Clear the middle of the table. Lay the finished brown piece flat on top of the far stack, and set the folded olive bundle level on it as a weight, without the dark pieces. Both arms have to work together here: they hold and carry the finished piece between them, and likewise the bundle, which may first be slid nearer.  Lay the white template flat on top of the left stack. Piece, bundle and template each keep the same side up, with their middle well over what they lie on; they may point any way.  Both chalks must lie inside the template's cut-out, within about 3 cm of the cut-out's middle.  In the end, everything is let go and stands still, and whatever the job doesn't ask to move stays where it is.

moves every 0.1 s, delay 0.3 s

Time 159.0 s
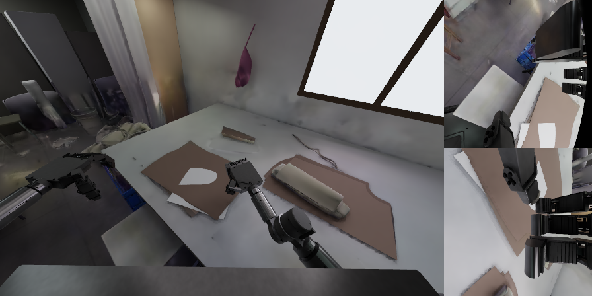C538 R513634356472591531486528405000e587633247 L382611334517599502460505592123e329540252 E500537

R485527517498499497500
R489525514498499497500
R495520508497500498500
R499518502496500498500
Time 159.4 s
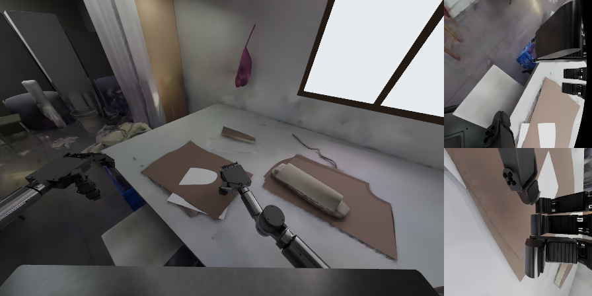C538 R504649364472593523488521403000e576628253 L382611334517599502460505592123e329540252 E500537

R499517500496500498500
R500517500496500498500
R500509500497500499514
R500502500499500500510
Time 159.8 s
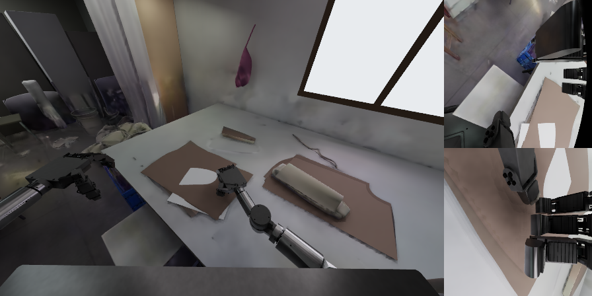C538 R502657367475595519489517402000e576626259 L382611334517599502460505592123e329540252 E500537

Re504500504
hold
hold
hold
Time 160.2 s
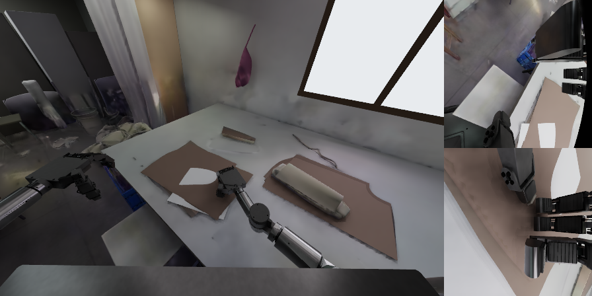C538 R502661367476596515489513401009e575625260 L382611334517599502460505592123e329540252 E500537

R500500500500500500508
R500500500500500500508
hold
hold
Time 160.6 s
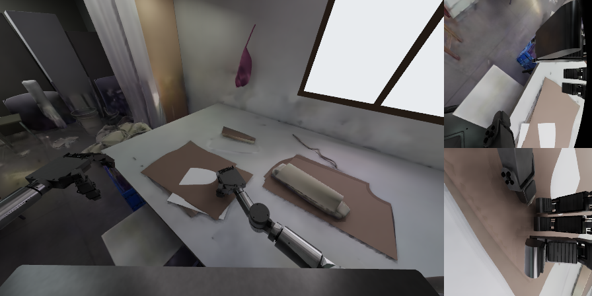C538 R502661367476596515489513401011e576625261 L382611334517599502460505592123e329540252 E500537

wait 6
R500498500
R500496499
R501497495500500500508
R502499491500500500508
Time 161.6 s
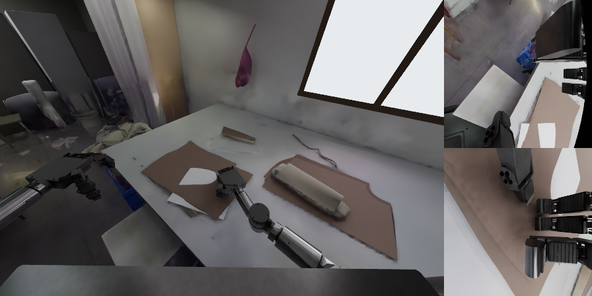C538 R502661367476596515489513401015e576625261 L382611334517599502460505592123e329540252 E500537

R502496491500500501508
R502493493500500501506
R503483494499500501510
R503473494499500501508
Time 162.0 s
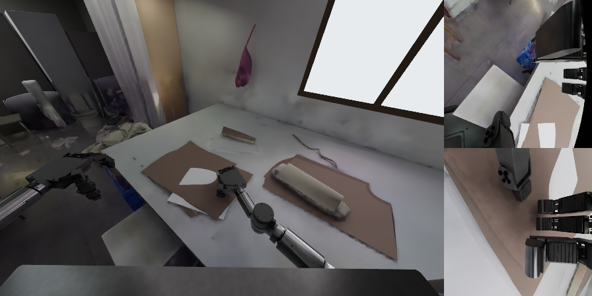C538 R503659365477596517489514402023e576626258 L382611334517599502460505592123e329540252 E500537

R504462490499500503515e530506513
R510458488499500502513e538504521
R513457488499500501517
R513456488499500500513
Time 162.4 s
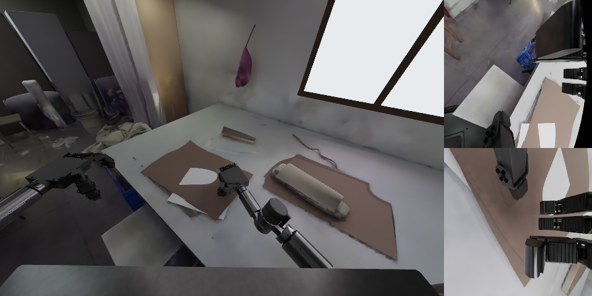C538 R504649362477596516489514402037e578628255 L382611334517599502460505592123e329540252 E500537

R506475493499499500506
R501496499
hold
hold
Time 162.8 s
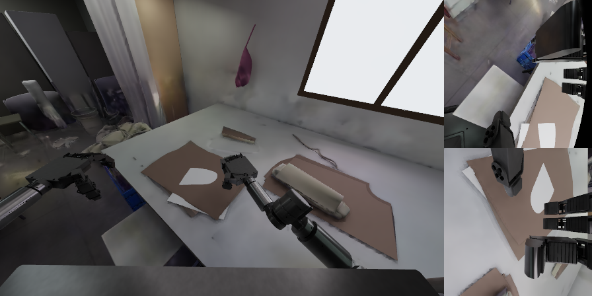C538 R509631358477596516489514402056e590628263 L382611334517599502460505592123e329540252 E500537

hold
hold
R523504503497504500514
R547509507494508499514
R554511508493508499518
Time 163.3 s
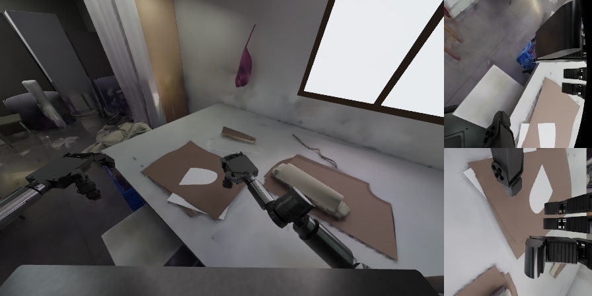C538 R509630358477596516490514401057e592627264 L382611334517599502460505592123e329540252 E500537

R553511508492508499514
R553512508492508498519
R554510508492508499515
R553510507492508499519
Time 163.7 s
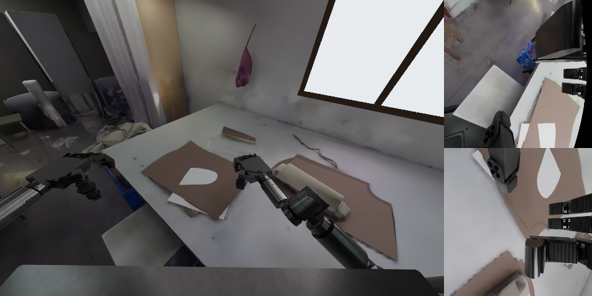C538 R525634359478597510481506402077e600628264 L382611334517599502460505592123e329540252 E500537

R554511508493508498514
R554511508493508498518
R554510508492508499515
R529505504495504500506
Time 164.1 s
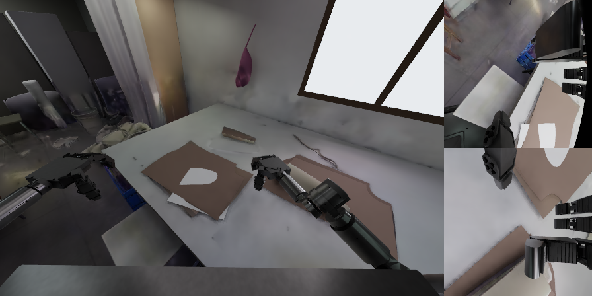C538 R551639363481598500468493406105e614625266 L382611334517599502460505592123e329540252 E500537

R506502501
hold
hold
hold
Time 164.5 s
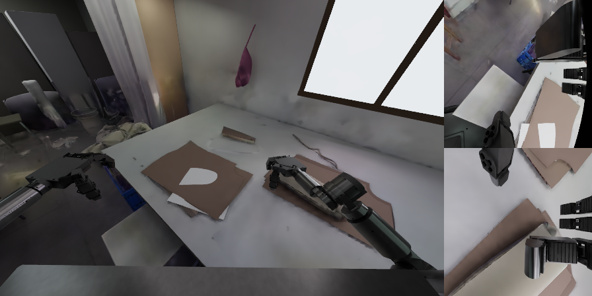C538 R569642366482598493459486410120e624621267 L382611334517599502460505592123e329540252 E500537

B497497497
B493495493
B489492490
B486490488
B484489486
B483489486
B482489486
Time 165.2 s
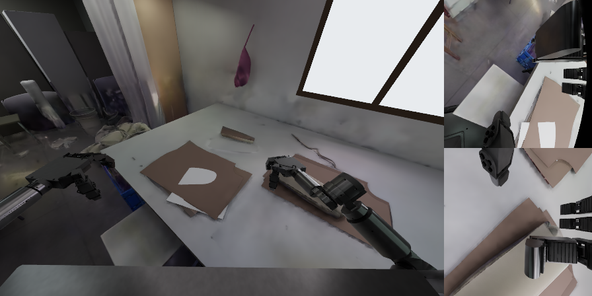C538 R568642366482598493459486410120e624621267 L382611334517599502460505592123e329540252 E500537

B482489486
B482489486
B483489485
B483489485
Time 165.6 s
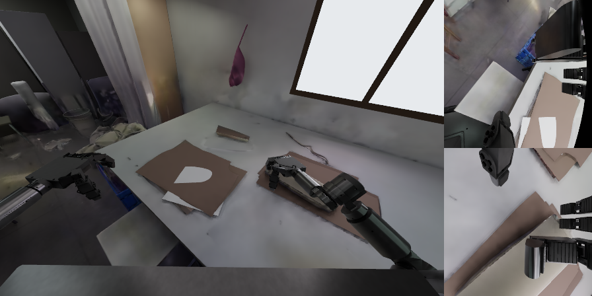C538 R568642366482598493459486410120e624621267 L382611334517599502460505592123e329540252 E500537

B483489485
B483489486
B482489486
B482489486
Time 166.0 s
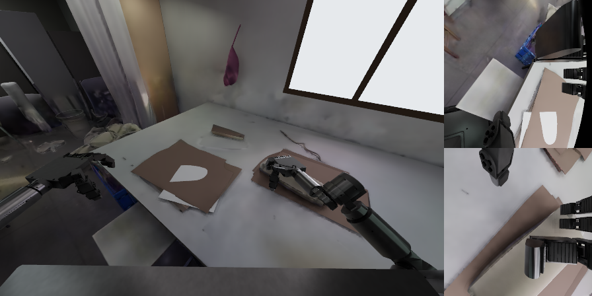C538 R568642366482598493459486410120e624621267 L382611334517599502460505592123e329540252 E500537

B482489486
B483489485
B483489485
B483489485
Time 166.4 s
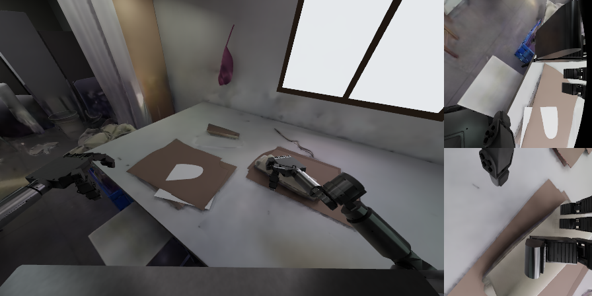C538 R568642366482598493459486410120e624621267 L382611334517599502460505592123e329540252 E500537

B483489485
B483489486
B483489486
B482489486
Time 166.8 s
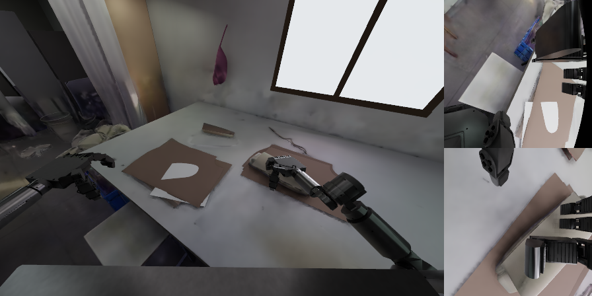C538 R568642366482598493459486410120e624621267 L382611334517599502460505592123e329540252 E500537

B482489486
B482489485
B483489485
B483489485
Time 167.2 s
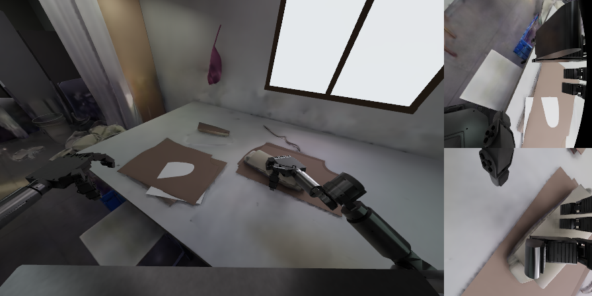C538 R568642366482598493459486410120e624621267 L382611334517599502460505592123e329540252 E500537

B483489486
B483489486
B483489486
B483489486
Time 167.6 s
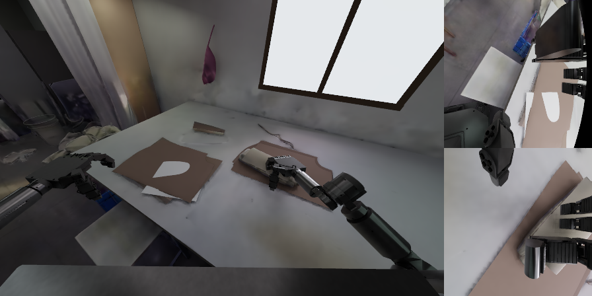C538 R568642366482598493459486410120e624621267 L382611334517599502460505592123e329540252 E500537

B483489485
B482489485
B482488485
B482488486
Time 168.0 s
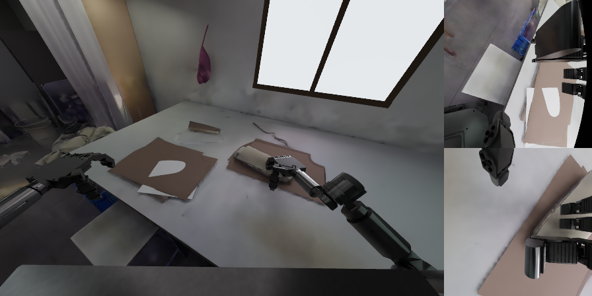C538 R568642366482598493459486410120e624621267 L382611334517599502460505592123e329540252 E500537

B483488486
B483489486
B483489486
B483489485
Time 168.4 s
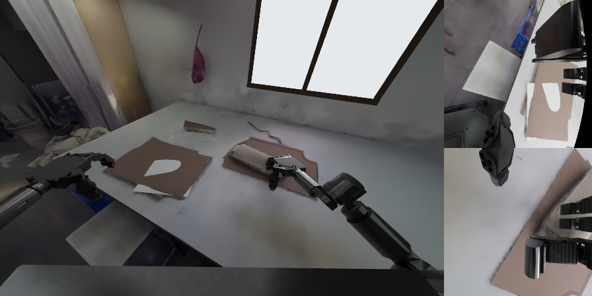C538 R568642366482598493459486410120e624621267 L382611334517599502460505592123e329540252 E500537

B483489485
B483489486
B483489486
B483489486
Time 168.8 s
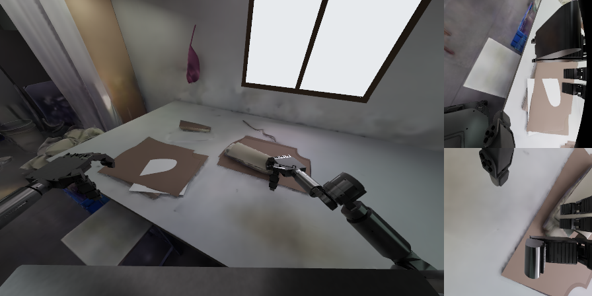C538 R568642366482598493459486410120e624621267 L382611334517599502460505592123e329540252 E500537

B483488485
B482488485
B482488485
B482489486
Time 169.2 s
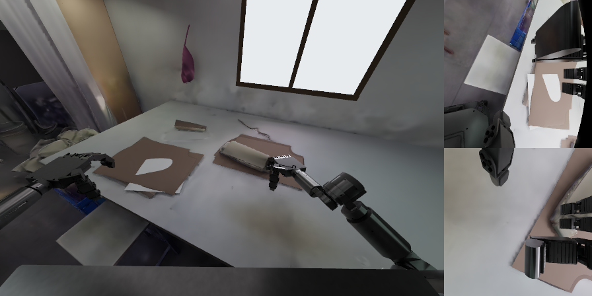C538 R568642366482598493459486410120e624621267 L382611334517599502460505592123e329540252 E500537

B483489486
B483489486
B483489485
B483488485
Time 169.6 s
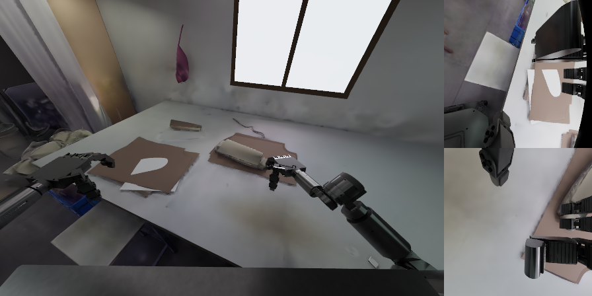C538 R568642366482598493459486410120e624621267 L382611334517599502460505592123e329540252 E500537

B483488486
B483488486
B483488486
B483489486
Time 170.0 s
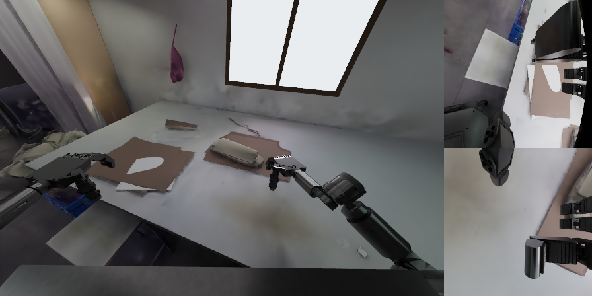C538 R568642366482598493459486410120e624621267 L382611334517599502460505592123e329540252 E500537

B483489485
B483489485
B483489485
B483488486
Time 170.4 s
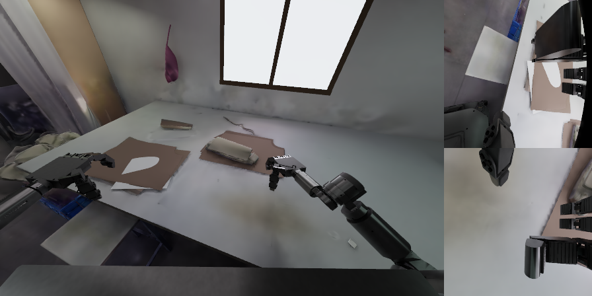C538 R568642366482598493459486410120e624621267 L382611334517599502460505592123e329540252 E500537

B483488486
B483488486
B483488486
B483489486
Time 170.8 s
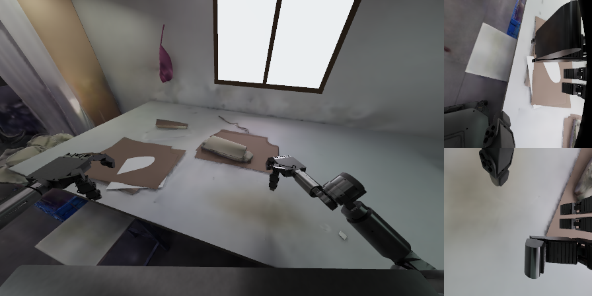C538 R568642366482598493459486410120e624621267 L382611334517599502460505592123e329540252 E500537

B483489486
B483489486
B483488485
B483488485
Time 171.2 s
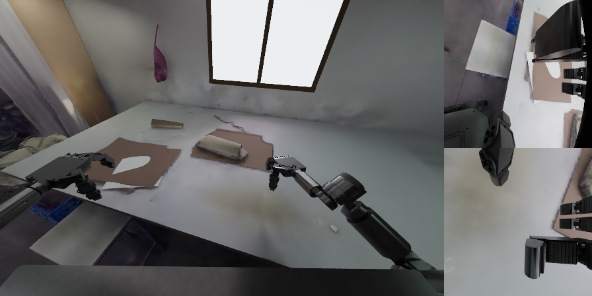C538 R568642366482598493459486410120e624621267 L382611334517599502460505592123e329540252 E500537

B483488485
B483488486
B483488486
B483489486
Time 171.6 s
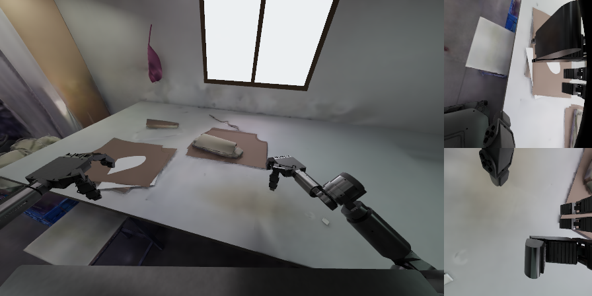C538 R568642366482598493459486410120e624621267 L382611334517599502460505592123e329540252 E500537

B483489485
B483489485
B483488486
B483488486
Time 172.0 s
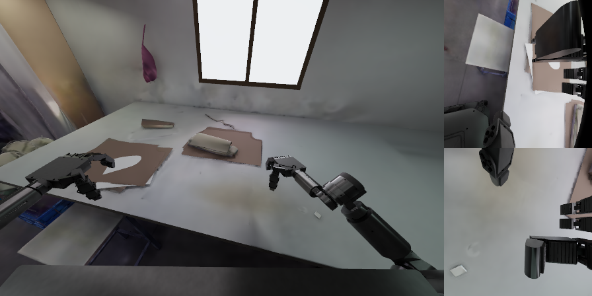C538 R568642366482598493459486410120e624621267 L382611334517599502460505592123e329540252 E500537

B483488486
B483488486
B483488485
B483488485
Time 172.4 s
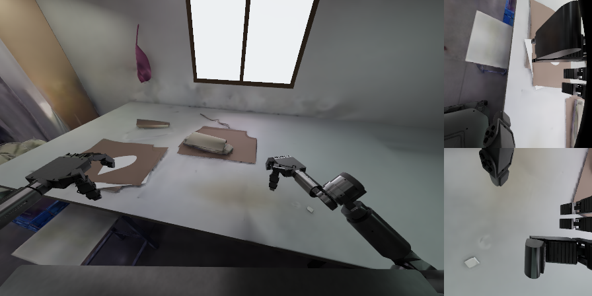C538 R568642366482598493459486410120e624621267 L382611334517599502460505592123e329540252 E500537

B483488485
B483488486
B483488486
B483488486
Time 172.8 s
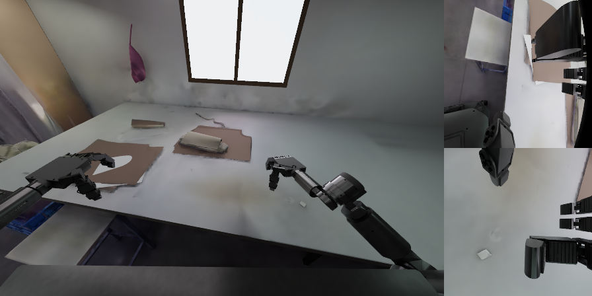C538 R568642366482598493459486410120e624621267 L382611334517599502460505592123e329540252 E500537

B483488486
B483489485
B483489485
B483489485
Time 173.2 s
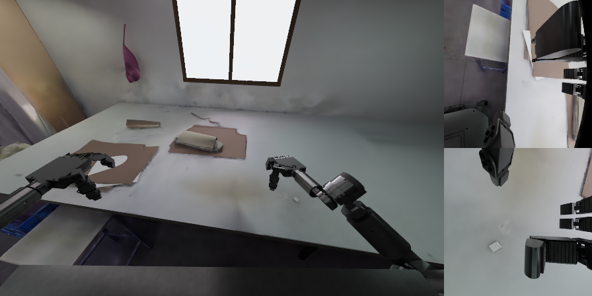C538 R568642366482598493459486410120e624621267 L382611334517599502460505592123e329540252 E500537

B483488486
B483488486
B483488486
B483488486
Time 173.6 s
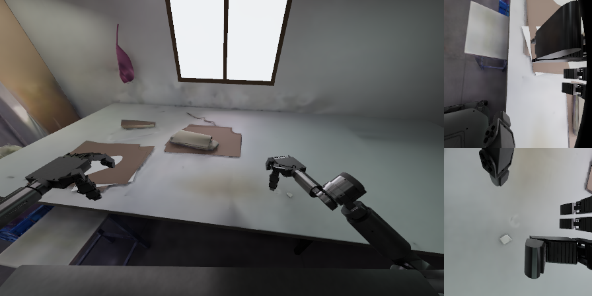C538 R568642366482598493459486410120e624621267 L382611334517599502460505592123e329540252 E500537

B483488486
B483488485
B483488485
B483488485
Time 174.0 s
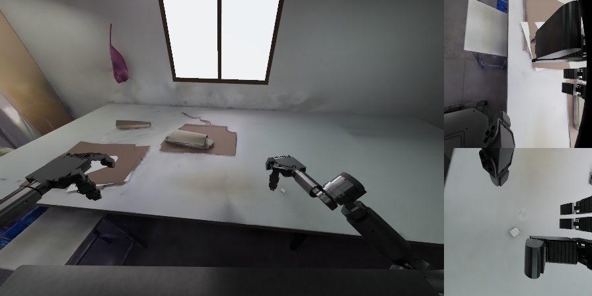C538 R568642366482598493459486410120e624621267 L382611334517599502460505592123e329540252 E500537

B483488486
B484488486
B488491490
B492494493
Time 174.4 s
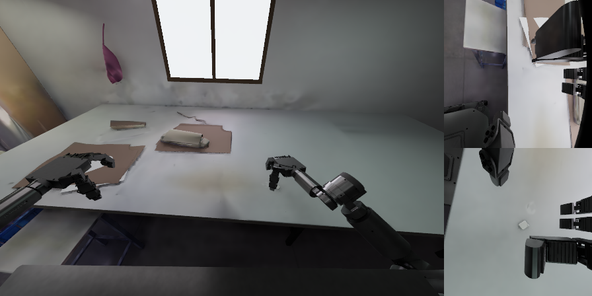C538 R568642366482598493459486410120e624621267 L382611334517599502460505592123e329540252 E500537

B496496496
hold
hold
hold
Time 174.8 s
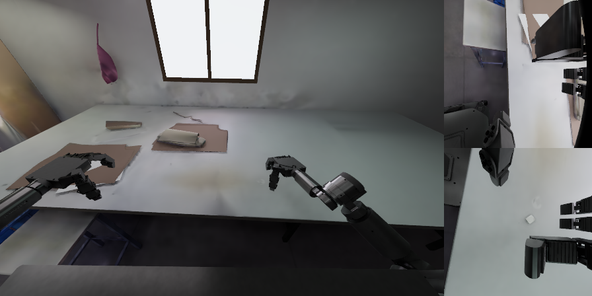C538 R568642366482598493459486410120e624621267 L382611334517599502460505592123e329540252 E500537

hold
R498513499500502500500
R496526498500504499500
R496530496500504499500
R496529496501504500500
R496525496500503500500
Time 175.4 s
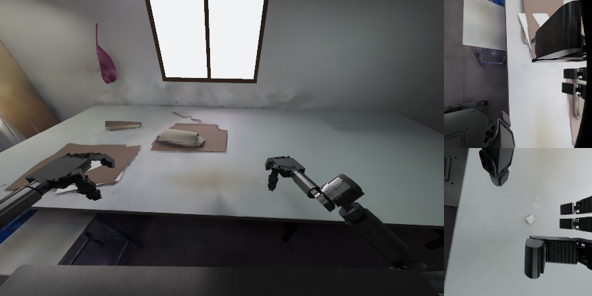C538 R568645366482598494458487410120e621623265 L382611334517599502460505592123e329540252 E500537

R497521496500502499500
R498515494
R500510493
R501505490
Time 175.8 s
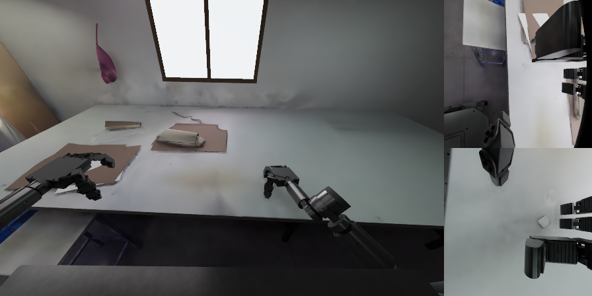C538 R566657364482598495453487413120e615628259 L382611334517599502460505592123e329540252 E500537

R501501487
R503501486
R504501486
R504501485
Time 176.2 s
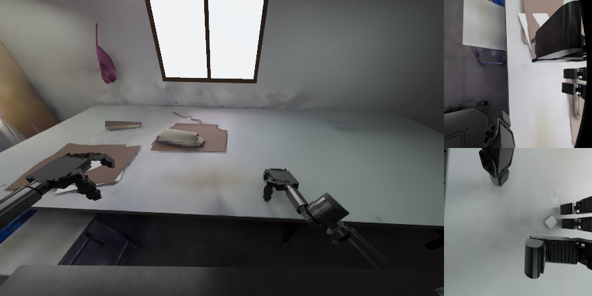C538 R566659361482598496452488413122e613630254 L382611334517599502460505592123e329540252 E500537

R504501485
R503501485
R503501485
R502501483
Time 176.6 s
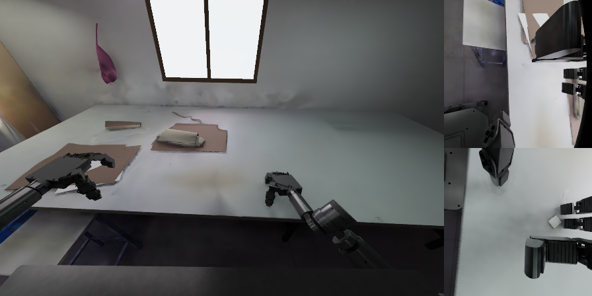C538 R566659355482598496453487413123e615631249 L382611334517599502460505592123e329540252 E500537

R502501482
R501501481
R500501480
R500501480
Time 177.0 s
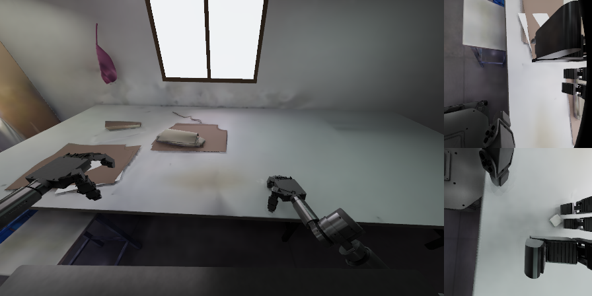C538 R568659347482598496453488413123e616632242 L382611334517599502460505592123e329540252 E500537

R500501481
R500501481
R500501481
R500501480e504499483
